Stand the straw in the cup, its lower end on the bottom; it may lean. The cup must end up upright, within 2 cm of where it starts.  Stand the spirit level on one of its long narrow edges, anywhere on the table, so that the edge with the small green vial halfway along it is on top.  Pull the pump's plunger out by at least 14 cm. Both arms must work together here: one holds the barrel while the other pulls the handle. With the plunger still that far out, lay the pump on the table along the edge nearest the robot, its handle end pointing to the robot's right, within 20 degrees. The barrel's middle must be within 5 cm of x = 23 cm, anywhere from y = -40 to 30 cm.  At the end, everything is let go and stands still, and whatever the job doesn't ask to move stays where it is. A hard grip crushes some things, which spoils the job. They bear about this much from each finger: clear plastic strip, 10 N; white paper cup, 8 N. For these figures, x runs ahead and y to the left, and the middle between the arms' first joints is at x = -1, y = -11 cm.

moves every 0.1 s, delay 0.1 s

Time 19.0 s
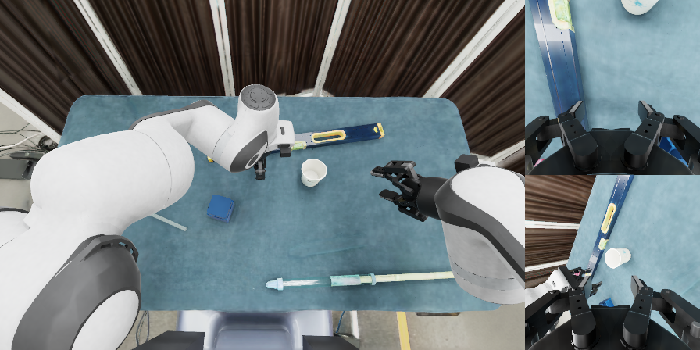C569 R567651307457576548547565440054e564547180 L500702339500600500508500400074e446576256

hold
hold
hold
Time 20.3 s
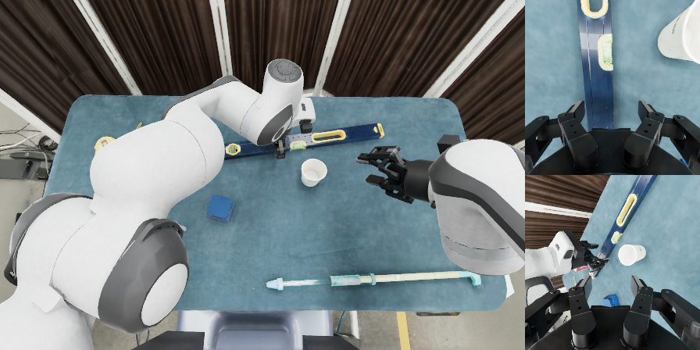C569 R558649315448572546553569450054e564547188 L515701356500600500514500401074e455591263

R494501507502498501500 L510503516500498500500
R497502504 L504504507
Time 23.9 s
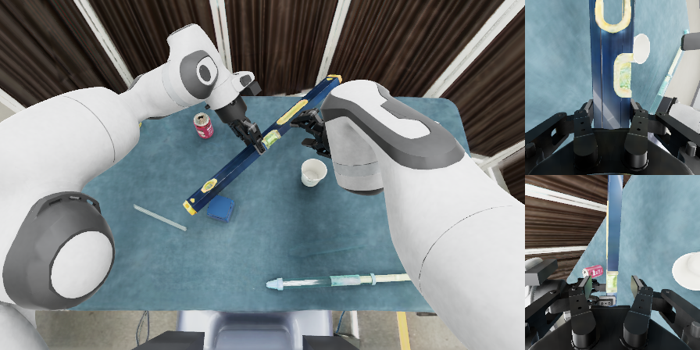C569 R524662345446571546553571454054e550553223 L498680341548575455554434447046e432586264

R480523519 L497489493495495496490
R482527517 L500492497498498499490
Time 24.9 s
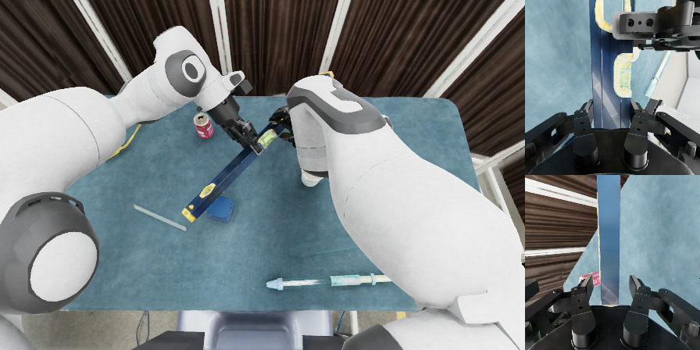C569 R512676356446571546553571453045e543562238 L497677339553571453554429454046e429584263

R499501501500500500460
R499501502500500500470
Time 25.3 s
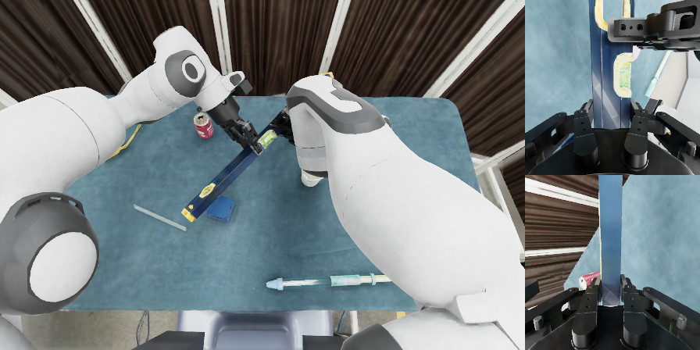C569 R512676356446570546553571453022e543563238 L497677339553571453554429454045e429584263

R501501501500500500478
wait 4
L500499500500500499529
L500498500500500499529
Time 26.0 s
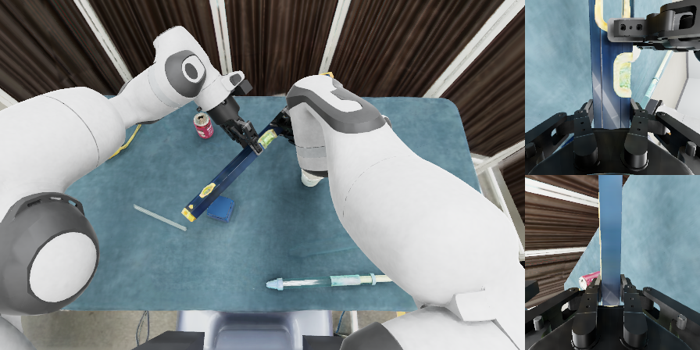C569 R512676356446570546553571453022e543563238 L497677339553571454554429454045e429584263

L492488507500500500529
L482480515500500501520
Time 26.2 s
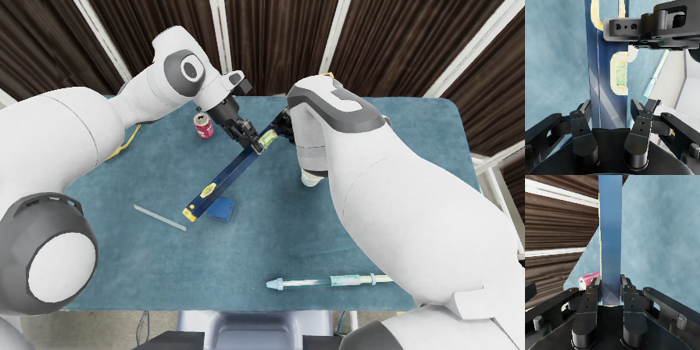C569 R512677356446571546553571453022e543563238 L497676339554570453553428454059e429584263

R501499502497502497490 L464479514503503500476
R505504502493504494490 L451485508506506499467
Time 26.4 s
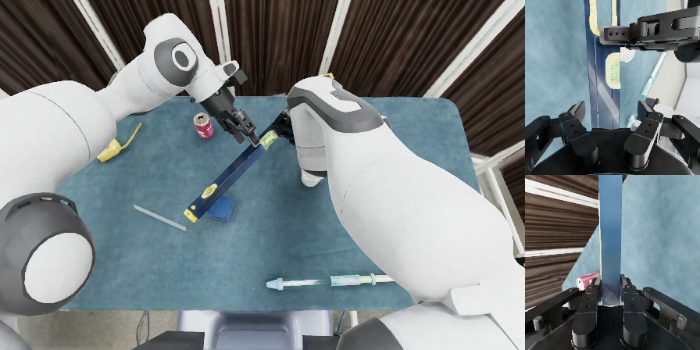C569 R513677356447571545553570453022e542563239 L492670342554570454552429453073e428583262

R510514503487506489490 L445504491511512497465
R511520504484508488490 L446516478515516495475
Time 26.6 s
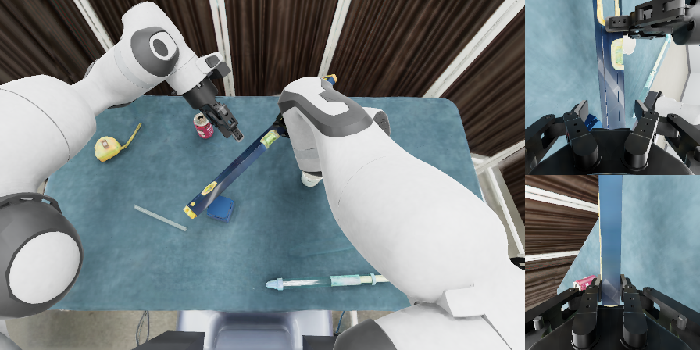C569 R514679356452577543555564447022e541564239 L482666343553572454548431446060e425581261

R514520506483509486490 L449526470517517495484
R514519505484508487490 L448526472518516495494
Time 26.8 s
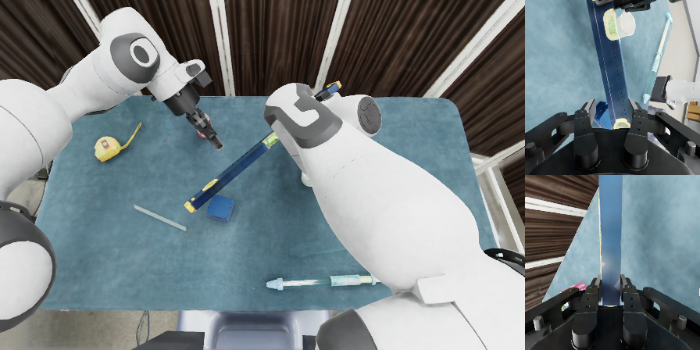C569 R517683357462585536557552436022e538566241 L471669338550574456537435433042e421576256

R514518504484508487490 L447522473517517495500
R516518505484508487490 L447521473517517495500
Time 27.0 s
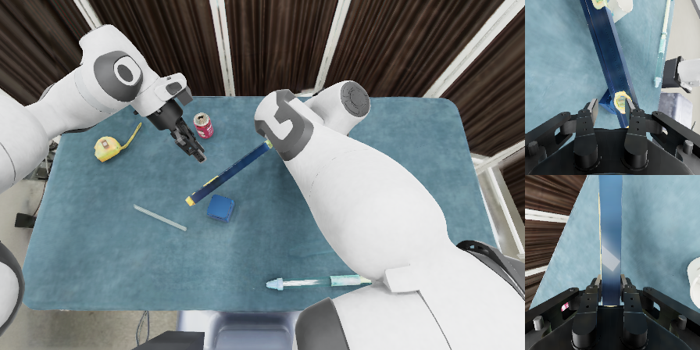C569 R519687358472592528557539428022e534569243 L460673332548578459525443421039e418570250

R514518506484508486490 L447523473517517495500
R513518506484508487490 L448523473518517495500
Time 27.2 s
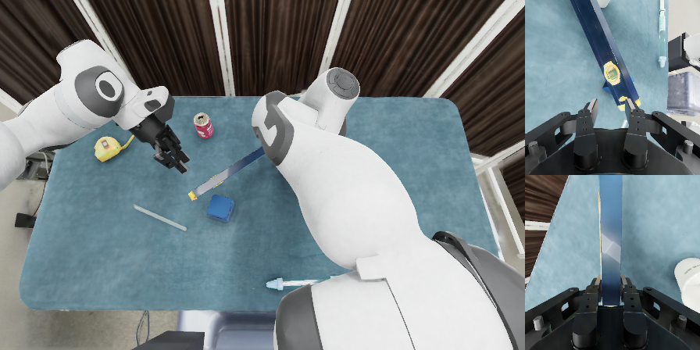C569 R522691359482597518556525421022e530574246 L449677326547580463512452413039e416566245

R513522505486508488490 L450527473517518495500
R512525505487507489490 L452532473517517495500
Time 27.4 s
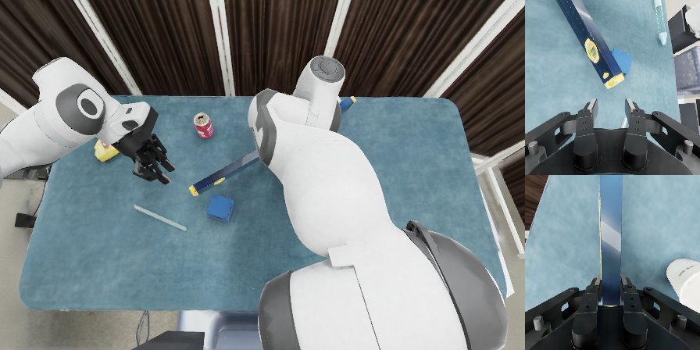C569 R525696360492599508552511416022e527580249 L438680320546583467498464407039e414563240

R507526503493504494490 L456539474517517495500
R502524503497501498490 L459542474518517495500
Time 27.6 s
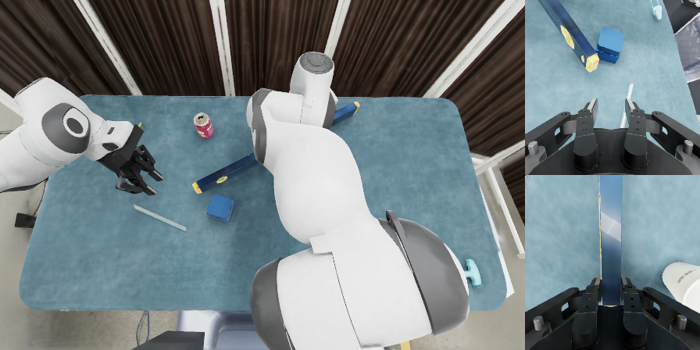C569 R527701360499600501549501413022e525586253 L428687314546584471485475404039e411562237

R501515500 L469539478515515496500
R501509499 L477535483512512497500
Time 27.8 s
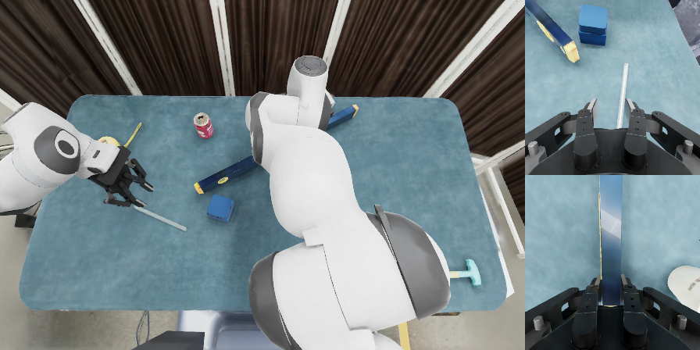C569 R528706361500600499549500413022e524589255 L420695309546586476473488405039e408562236

R499503501 L487526491508508498500
R499503500 L491519494506505499500
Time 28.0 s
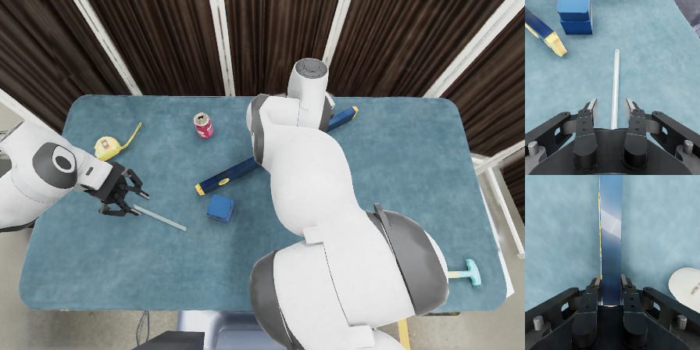C569 R528707361500600499549500413022e524590256 L416701305546586479465496406039e406562236

R500503500 L495509498503503499500
R500503500 L498504501
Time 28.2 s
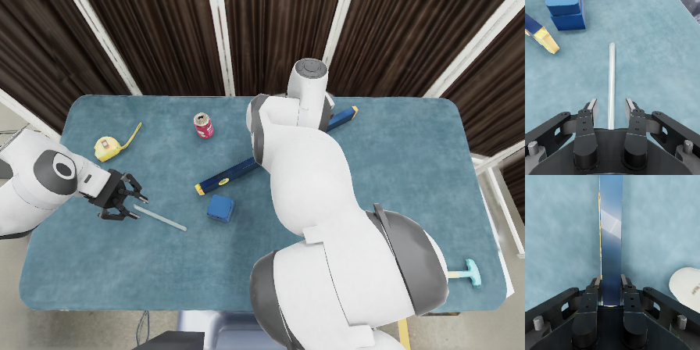C569 R528707361500600499549500413022e524590256 L415703304546586480462499407039e404563236

R500503500 L500503502
R500503500 L500503502
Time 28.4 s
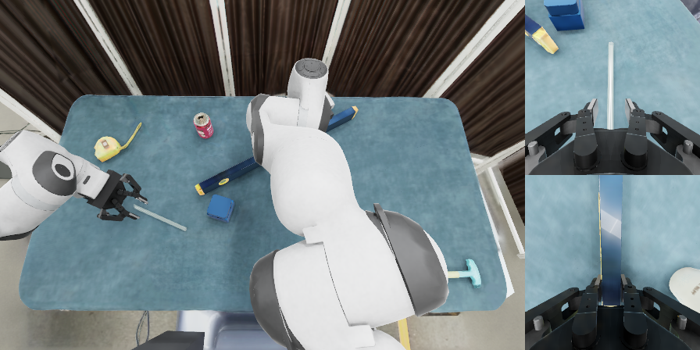C569 R528707361500600499549500413022e524590256 L415703304547586480462499408039e404563236

R500503500 L500504501
R500503500 L499503502
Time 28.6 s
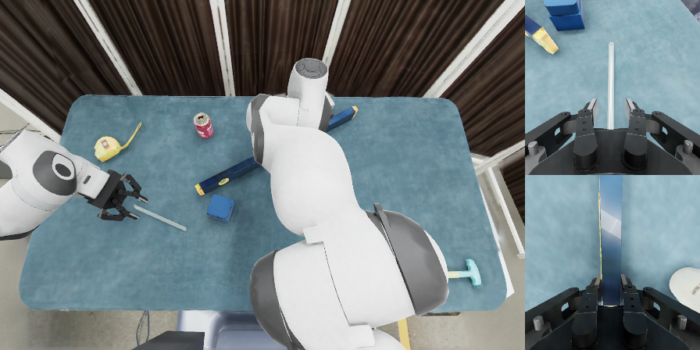C569 R528707361500600499549500413022e524590256 L415703304547586480462499408039e404563236

R500503499
R500503499
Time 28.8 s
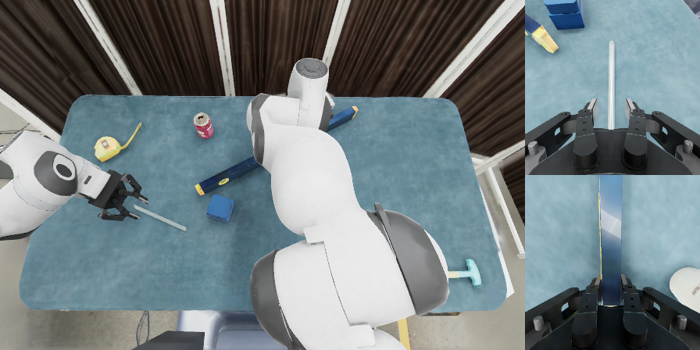C569 R528707361499600499549500413022e525590256 L415704304546586480462500408039e404564236

R500503499
R500503499
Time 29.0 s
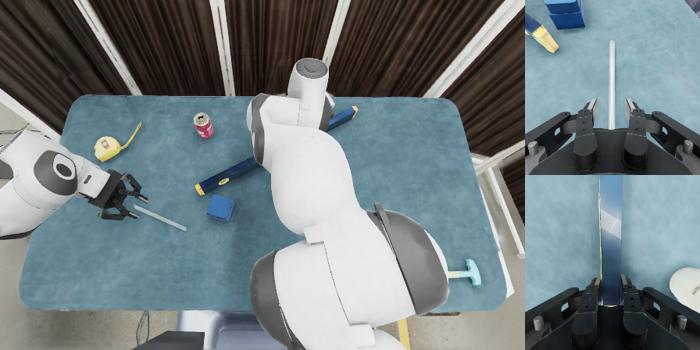C569 R528707361499600499549500413022e525590256 L415704304546586480462500408039e404564236

R500503499
R500503499
R500503499
R500502499500500500522 L503509499500500501490
R500502499500500500522 L506519498500500501490
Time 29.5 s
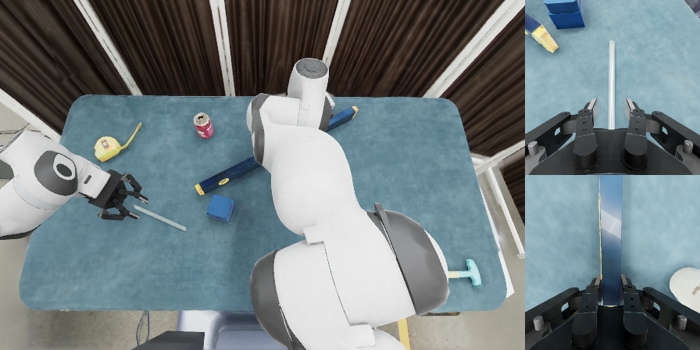C569 R528707361499600499549500413022e525590256 L415704304546586480462499408037e404564237

R500500499500500500522 L507520497500500500494
R500496500500500500513 L505513498
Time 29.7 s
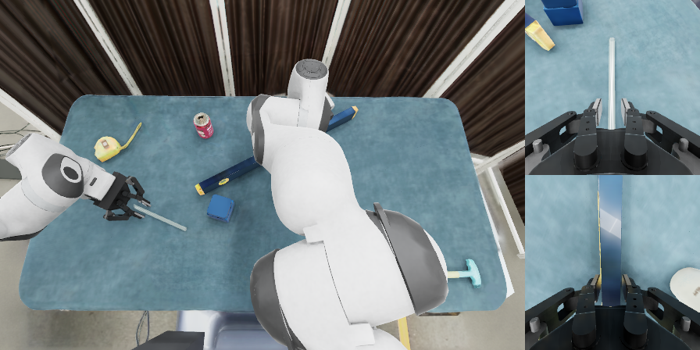C569 R528708361499600499549500413035e525590256 L416709304546587480461499408029e403565238

R500479500 L500503499
R500465499 L501501500
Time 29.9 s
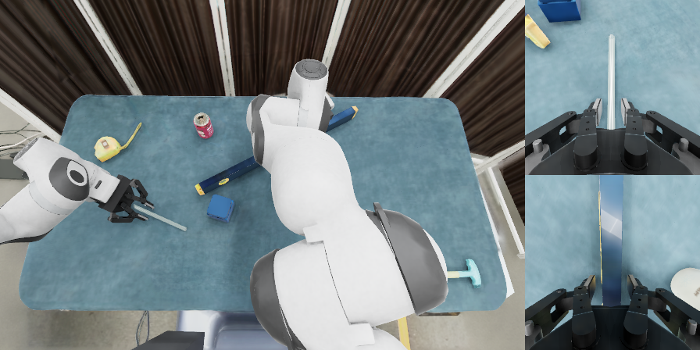C569 R527707361499600500549500413044e525590256 L417711303546586480462499408029e402567240

R509448492500500499540
R517443485500500499540
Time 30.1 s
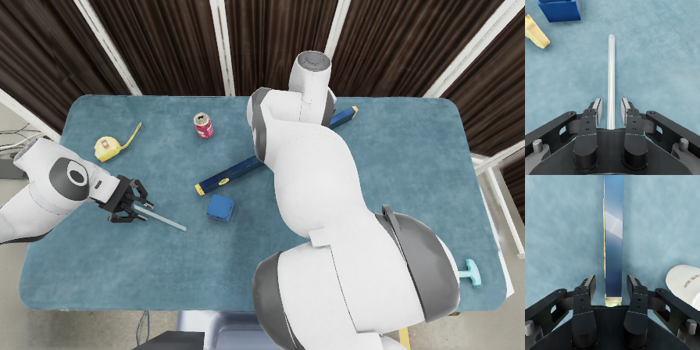C569 R528699362499600500549501413046e526586253 L417711303546586480462499408029e402567240

R534457473499500499537 L500500500501500500483
R545472466499500500528 L500500500501500500483
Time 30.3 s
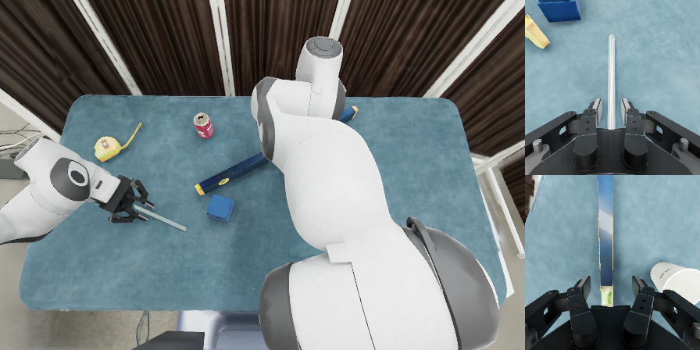C569 R532688359499600500549501413062e528578249 L417711303546587480461499408027e402567240

R552482462500500499519 L500500499500500500487
R550480462501500500509 L501500500
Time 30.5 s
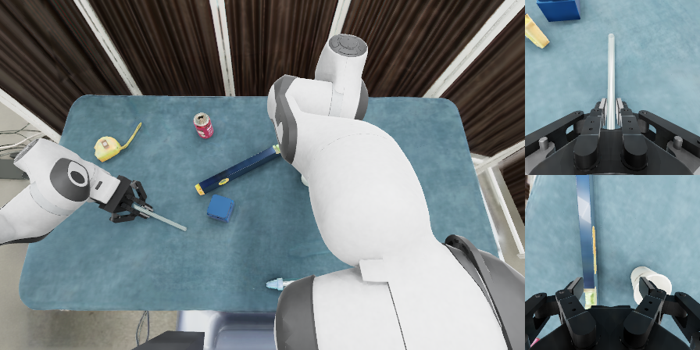C569 R542684352499600500549500413080e532571244 L417711303546587480461499408013e402567240

R546476462 L501498501
R547477463 L501496501
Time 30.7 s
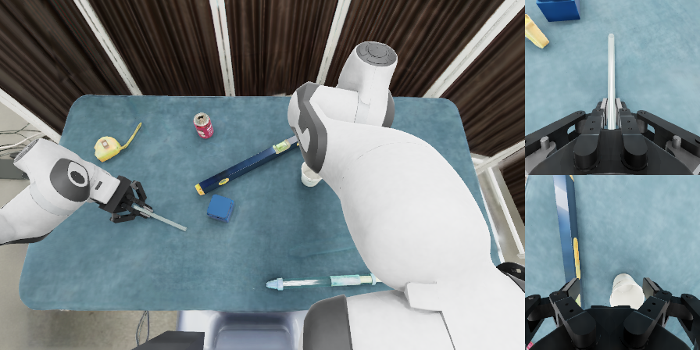C569 R552679345499600500548501413085e537565238 L417711303546587480461499408012e402567240

R542483469 L500482500
R534486473 L500470499
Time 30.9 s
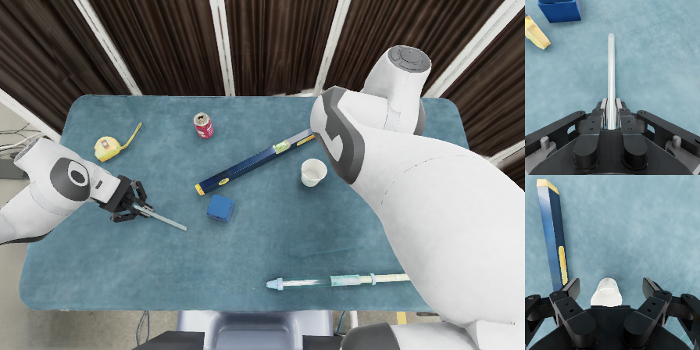C569 R562675338499600500548501412085e543559233 L417710303546587480461499408012e403566239

R521490482 L500469499
R513493487 L500478498
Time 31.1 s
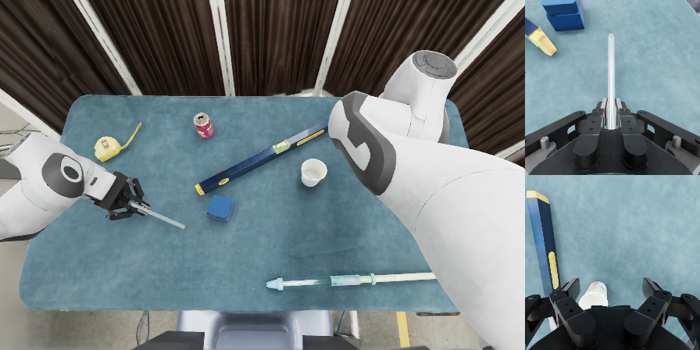C569 R568673333499600500548501413085e546557229 L417703304546587480461499408012e405563236

R505497494 L500494498
R502500496
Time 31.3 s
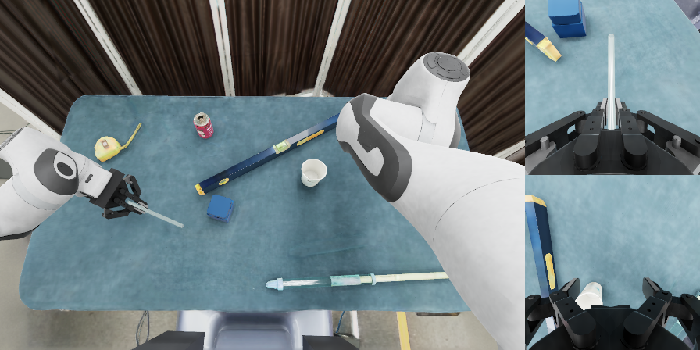C569 R570671332499600500549501413085e548555227 L417700303546587480461499408012e407561234

R500500498
R500500498
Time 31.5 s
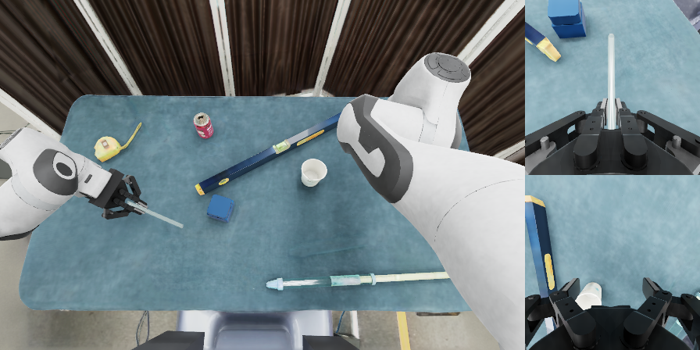C569 R570671331499600500549501413085e548555227 L417700303546587480461499408012e407561234

R500499498
R500499498
R500499498
hold
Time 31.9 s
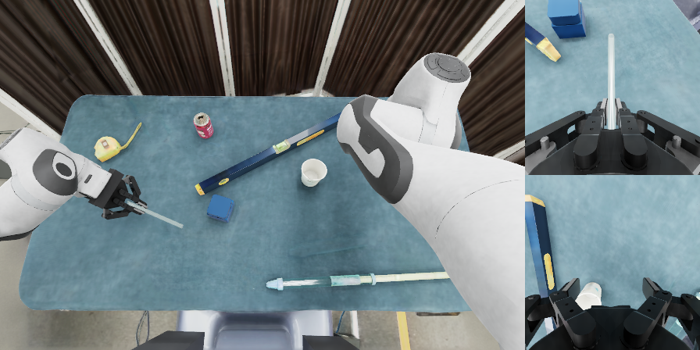C569 R570671331499600500549501413085e548555227 L417700303546587480461499408012e407561234

hold
hold
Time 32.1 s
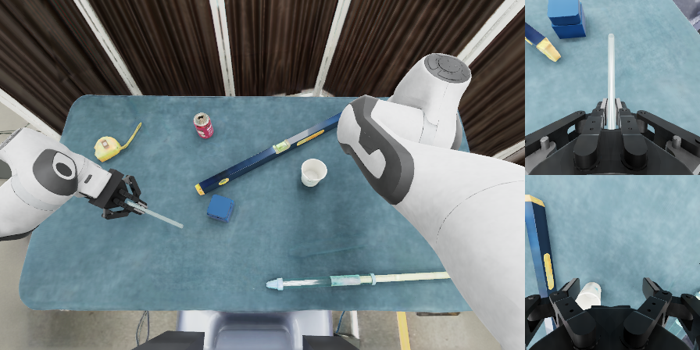C569 R570671331499600500549501413085e548555227 L417700303546587480461499408012e407561234

hold
R511496492 L507487502503503502500
R522491485 L514474505506505505500
R536485474 L524456507510507508500
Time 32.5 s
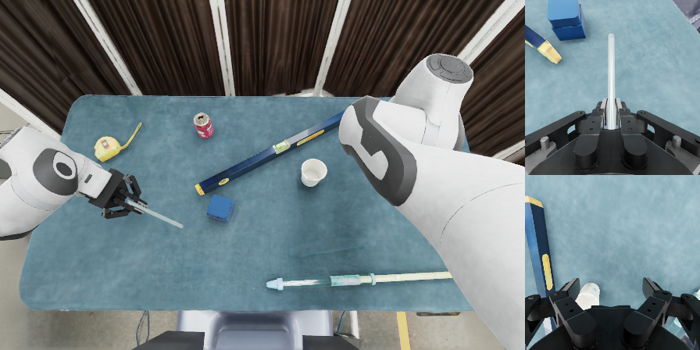C569 R573671329499600500548500413085e550554225 L419697304544588481459501409012e409559232

R541482470 L530449507511509510500
R543482469 L535451509512510510500
